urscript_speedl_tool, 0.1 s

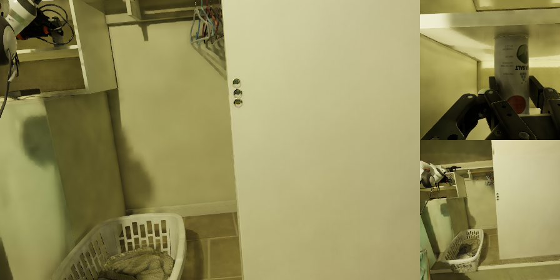R -620 -210 1237, 8 33 94, -100 0 9, 40. Camera 856, -2 24 97, 100 9 0

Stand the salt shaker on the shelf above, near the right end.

speedl(in_tool([0.000, 0.000, 0.000, 0.00, 0.00, 0.00]), a=5)
rq_move(17)
